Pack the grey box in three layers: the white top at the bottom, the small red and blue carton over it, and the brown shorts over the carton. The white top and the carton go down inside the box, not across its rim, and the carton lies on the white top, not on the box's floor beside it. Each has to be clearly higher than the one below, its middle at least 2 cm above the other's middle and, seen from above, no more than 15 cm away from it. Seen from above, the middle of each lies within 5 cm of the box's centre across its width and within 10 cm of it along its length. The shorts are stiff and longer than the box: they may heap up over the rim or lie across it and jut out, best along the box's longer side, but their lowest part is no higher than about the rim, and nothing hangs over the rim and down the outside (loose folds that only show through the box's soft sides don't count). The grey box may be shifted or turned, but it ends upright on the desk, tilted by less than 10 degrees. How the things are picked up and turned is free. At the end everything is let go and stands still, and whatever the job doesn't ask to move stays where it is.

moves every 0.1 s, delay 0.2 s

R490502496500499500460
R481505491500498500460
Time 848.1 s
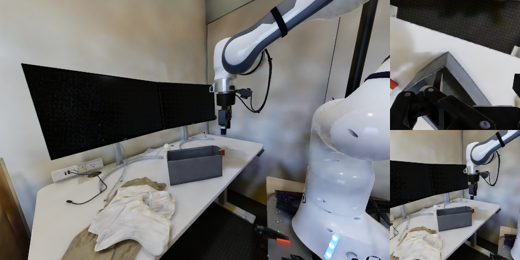C513 R534537387504600505458506410088e618441305

R468508485499497501460
R457510482499497501464
R452511480499497501475
R463507487499499501484
R462506488499499501494
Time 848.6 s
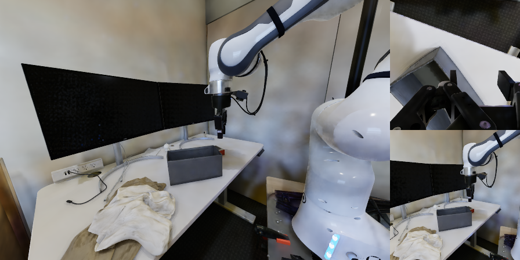C513 R527539382504600505462506408051e616440307

R459506488499498501500
R453506485
R460505488499498501500
R458507487
R456508487499498501500
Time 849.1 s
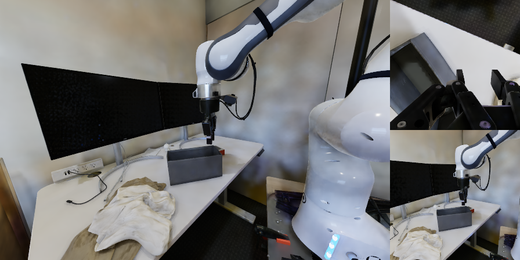C513 R515543376503600504466505406040e608437313

R451509484499498501500
R459507487
R458508486498498501500
R456509486498498501500
R451510484498498501500
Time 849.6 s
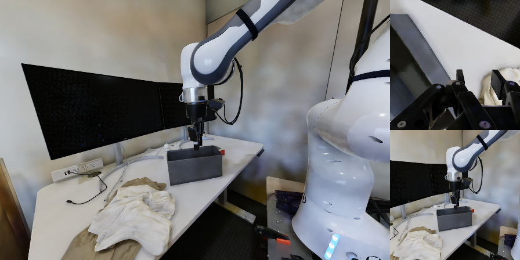C513 R502546370503600504470504405040e599435318

R459509487
R457510486499498501500
R455512485
R451512483498498502500
R459510486
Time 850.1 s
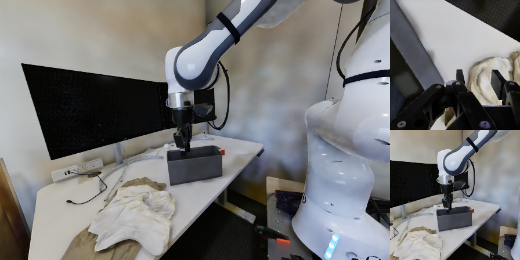C513 R489550365502600503474503403040e588434322

R458512486498499501500
R456513485499499501500
R451514483
R458512485499500501500
R459513486499499501500
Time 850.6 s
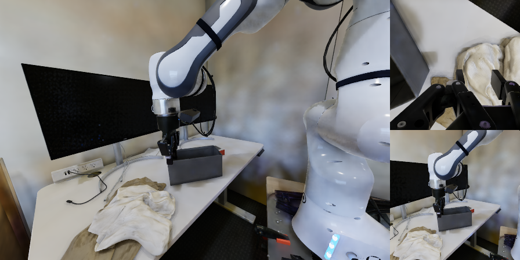C513 R476555359501600502478502402040e577435325

R461512488
R462511488499500501500
R465510489499500501500
R469508490
R476505494
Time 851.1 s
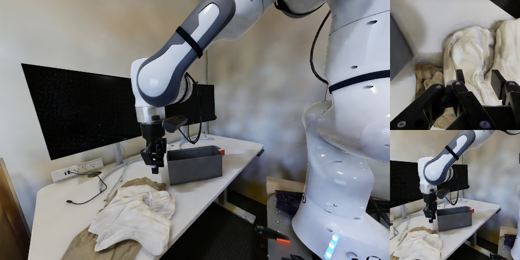C513 R465560354501600501481501402040e566437327

R479504495
R482502496499500502500
R482502496
R483502496
R483502495
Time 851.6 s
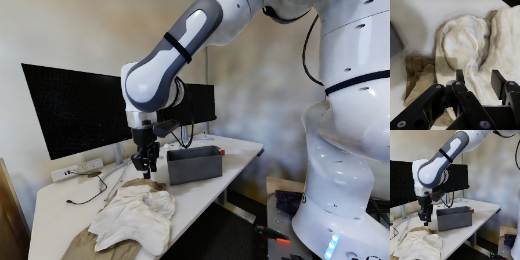C513 R459562351501600500482501402040e560439329

R483502495
R484502495
R486501496
R489500497
R491499498
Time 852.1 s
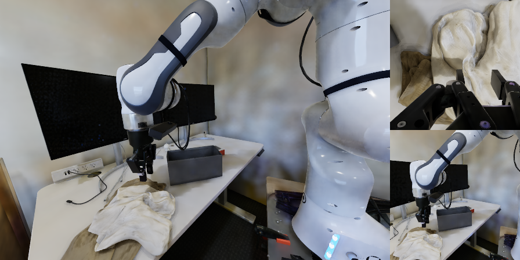C513 R456564350501600500483500401040e558440329

R492498499
R492498499
R492497499
R493498499
R495499498
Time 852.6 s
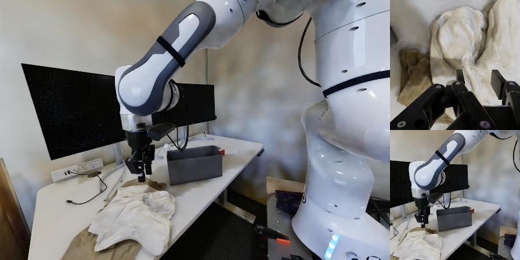C513 R455564350501600500482500402040e557441329

R497500499
hold
hold
hold
hold
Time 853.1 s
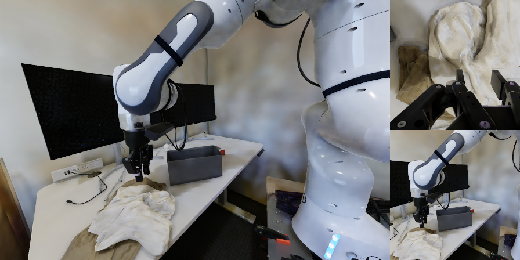C513 R453564350500600500481500402040e556441329

hold
R501509500
R501519500
R500534500
R501543499
R503544499
R504539500
R504531500
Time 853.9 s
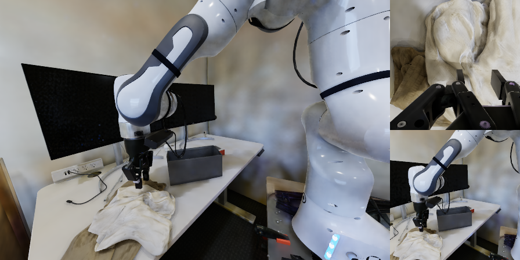C513 R452572349500600499481499402040e552443331

R504524501
R504519501
R505513501
R505511501
R505510502
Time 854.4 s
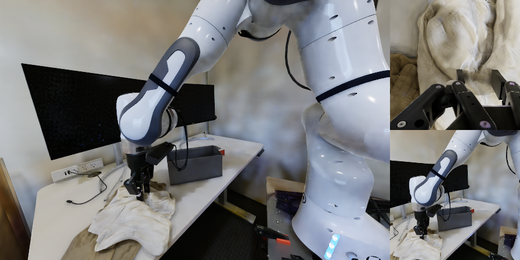C513 R452583349500600498481498402040e545447333

R505510502
R506511502
R507512502
R507511502502499499461
R508511502502499499461
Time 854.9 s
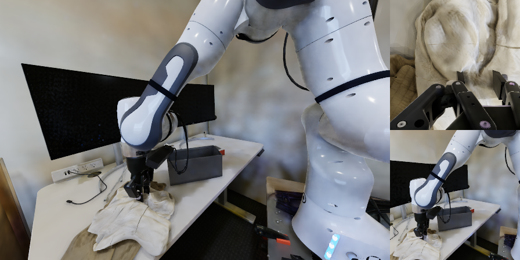C513 R451585349499600498481498402040e544448333

R509510502502499498464
R509509502502499498474
R509508502502499498478
R509508502502499498480
R509508502502499498480
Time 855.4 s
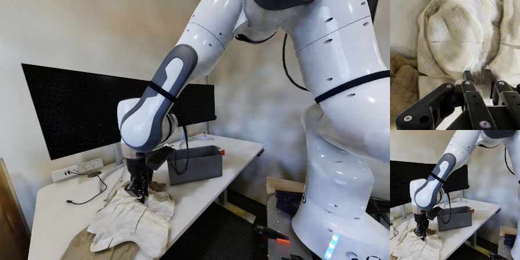C513 R451586349499600498481498402021e543449333

R508507502501499499480
R507506502
R507505502
R507505502
R507505502
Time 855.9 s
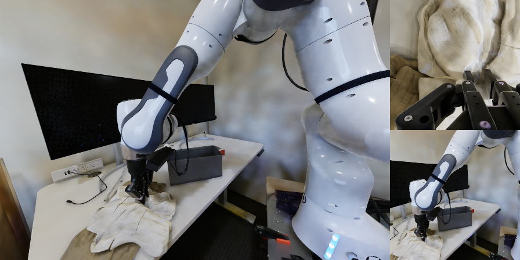C513 R451587349499600499481499402020e543449333

R507505502
R507505502
R507505502
R507505502
R507504502
R507504502
R507504502
R507504502
R507494502
R507484502
R507463502
R507442502
R509422504
R509409506
R509428505
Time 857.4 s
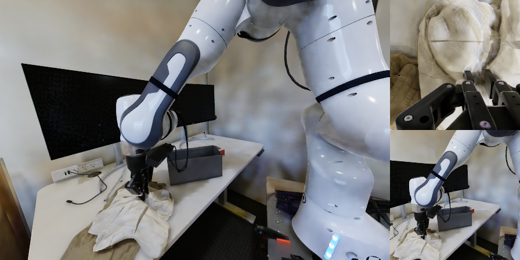C513 R451581349500600500481500402020e546447332

R513430509500496499490
R516431513499494499490
R520428522498491499490
R524424530498490500490
R528436535498490500490
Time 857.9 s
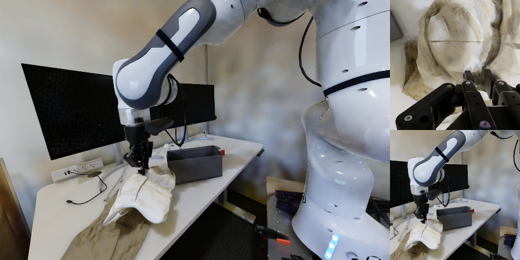C513 R454558352500600502483502401020e559440329

R530450536498491501490
R531463535498491500490
R523476523497492500490
R525484522497492500490
R527488524497492501490
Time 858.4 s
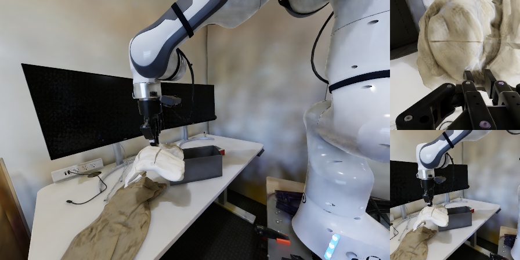C513 R462541367501600502492502400020e569437328

R531490530498492501490
R527489523498494501490
R528489524498494501490
R528489525498493502490
R531490530498492502490
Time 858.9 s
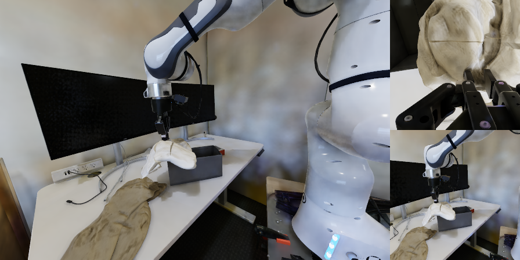C513 R469540378502600502498502400020e572436329

R525490523498493502490
R526490524498493502490
R526490525498492502490
R528490530499492502490
R523490523499493502490
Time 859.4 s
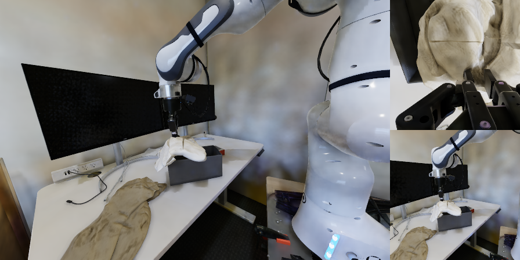C513 R478541390502600501504501400020e574436331

R524490525499493502490
R525490527499493502490
R528491532499492502490
R523491525499493502490
R522491525499493502490
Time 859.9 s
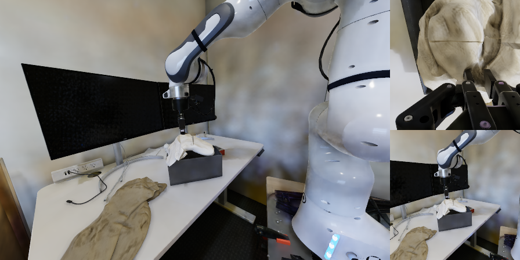C513 R486541401502600501510500400020e575436332

R518492522499493502490
R517492522499493502490
R515492521500494502490
R512492519500495502490
R506492513500496502490
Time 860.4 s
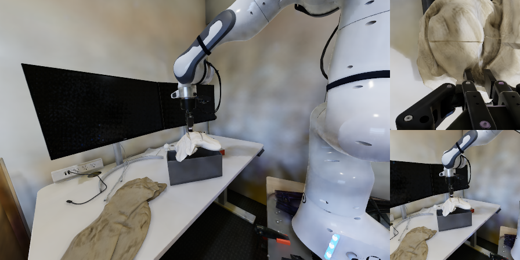C513 R494541411502600500515500401020e576436334

R504492512500496502490
R503492511500496502490
R503492512500496503490
R503492513500496503490
R503491513500496503490
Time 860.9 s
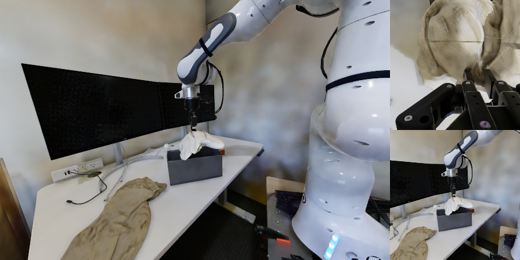C513 R498541415502600500517500401020e577436334

R502491513500496502490
R501491511500496502490
R499491509500497502490
R498491507500497502490
R497491506500497502490
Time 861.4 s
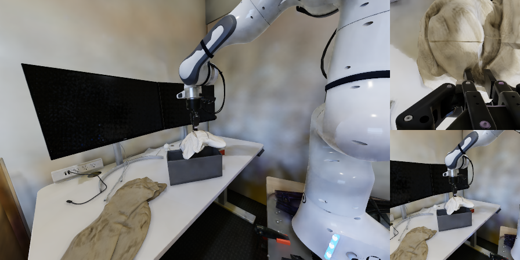C513 R500541418502600500519500402020e577436335

R497490505500497502490
R497490505500497502490
R497490505500498502490
R497491504
R498494502
R499497499
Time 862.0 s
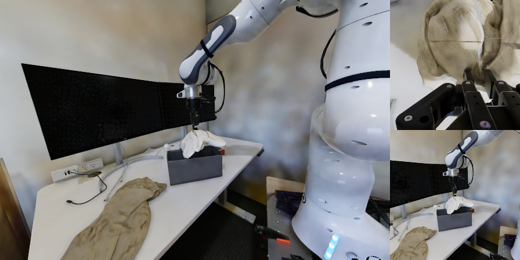C513 R500540419501600501521501402020e577436335

R500499497
R501500497
R501500497
R501500497
hold
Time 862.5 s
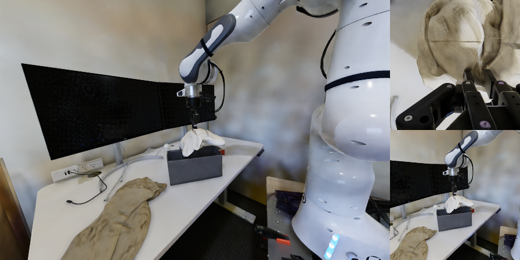C513 R499539420500600501521501402020e577436335

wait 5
R500508500
R500518500
R500531500
R500544500
R499550501
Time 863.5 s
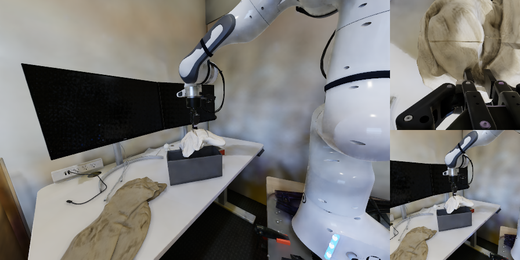C513 R500540419501600500521499402020e576436336

R499552501
R499550501
R500548501
R500546501
R500543501
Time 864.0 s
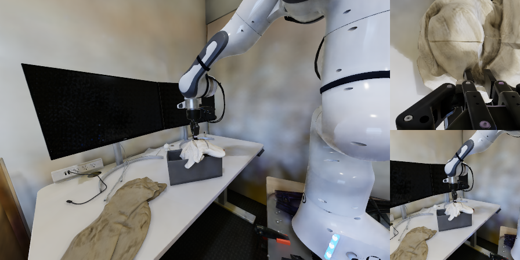C513 R499556419502600499520499402020e570438339

R500533501
R500529501
R500525501
R500523501
R501520500
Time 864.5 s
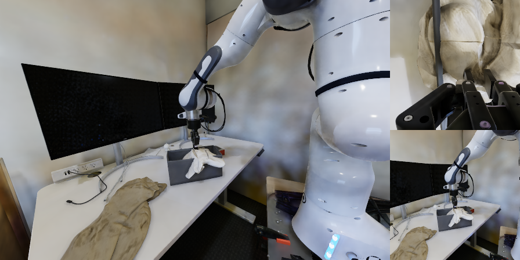C513 R499568419502600499520498402020e565441343

R501518500
R501516500
R501515500
R501515500
R501515500
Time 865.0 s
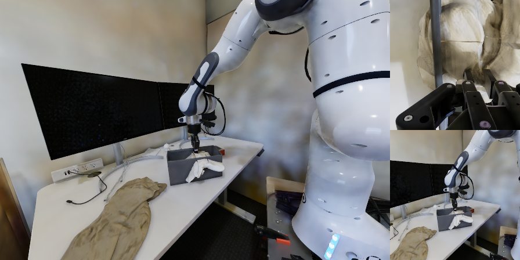C513 R499574419502600499520498402020e562442345

R501514500
R501511500501498502514
R501508500501498502510
R502506500501499502510
R502505500
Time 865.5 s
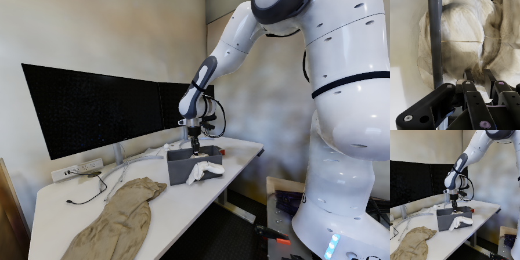C513 R499577419502600498520498402024e560443346

R501505499
R502505498
R502504498
R502502498
R501501499
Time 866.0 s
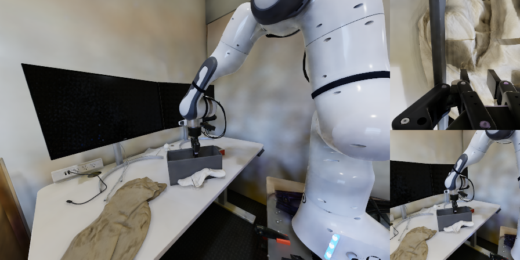C513 R499578419500600499521499402030e560443346

hold
hold
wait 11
R500489500
R500480500
R500461500
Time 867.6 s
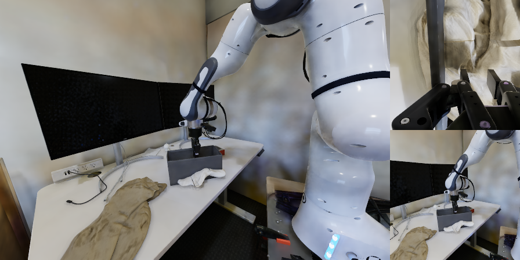C513 R500578419500600500521500402030e561443346

R502445500
R508440515499498498488
R514441531499497497488
R520461544499496496491
R522480551499495496500
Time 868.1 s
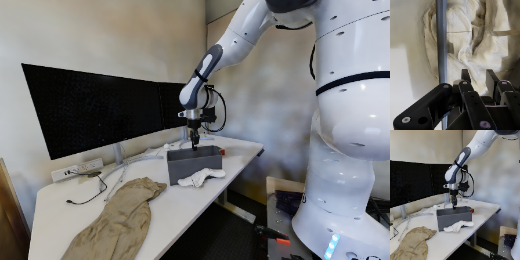C513 R498564420497600499522500402022e566440343

R521496552498495495500
R518505553497495495500
R514508554497495495500
R511508554497495496500
R511507555496495496500
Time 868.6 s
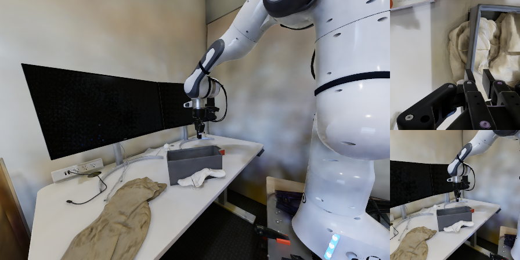C513 R506555436498600498527499404018e568440346

R511507555496495496500
R511506555496495496500
R512508555496495496500
R512509555496495497500
R511510555496495497500
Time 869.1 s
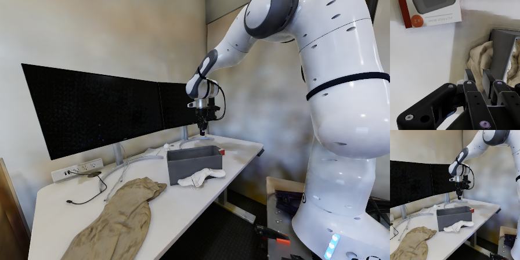C513 R512555453500600496533496406018e562446356

R511515554496495497500
R511519554496495496500
R510522552496495496500
R509528550497495497500
R508533549497496497500
